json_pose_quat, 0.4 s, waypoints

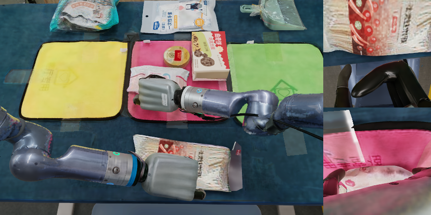R 460 34 20, 54 -5 -84, 9 100 0, 104, tips 4 67 145, 4 161 145, -14 84 91, -31 83 84, -45 82 69. L 196 -3 55, -4 -1 -100, -10 -99 1, 96, tips 11 67 140, 21 154 143, 32 81 98, 42 80 77, 56 83 63. Camera 8 -1 695, 52 4 -85, 2 -100 -3
{"right": {"position": [0.460, 0.034, 0.020], "rotation": [0.280, 0.045, 0.959, -0.012], "gripper": 0.104, "thumb": [0.004, 0.067, 0.145], "index": [0.004, 0.161, 0.145], "middle": [-0.014, 0.084, 0.091], "ring": [-0.031, 0.083, 0.084], "little": [-0.045, 0.082, 0.069]}, "left": {"position": [0.196, -0.003, 0.055], "rotation": [0.004, 0.998, -0.052, -0.018], "gripper": 0.096, "thumb": [0.011, 0.067, 0.140], "index": [0.021, 0.154, 0.143], "middle": [0.032, 0.081, 0.098], "ring": [0.042, 0.080, 0.077], "little": [0.056, 0.083, 0.063]}}

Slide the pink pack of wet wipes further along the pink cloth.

{"right": {"position": [0.491, 0.034, 0.021], "rotation": [0.328, 0.037, 0.944, -0.011]}, "left": {"position": [0.195, -0.003, 0.055], "gripper": 0.102, "thumb": [0.011, 0.068, 0.140], "index": [0.021, 0.153, 0.144]}}
